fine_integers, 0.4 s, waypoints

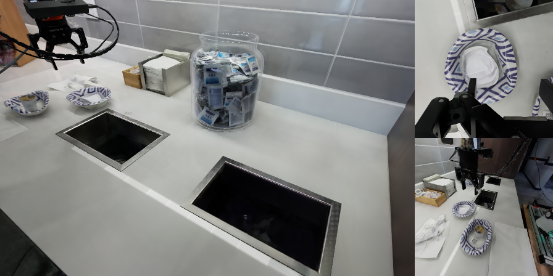R 546 149 154, 2 -3 -100, -98 18 -2, 75. Camera 233 -598 389, 66 45 -60, 58 -82 1
54617,14860,15380,20106,-24069,574,7494

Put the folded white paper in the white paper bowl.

53776,15052,15243,20345,-23913,20,7536
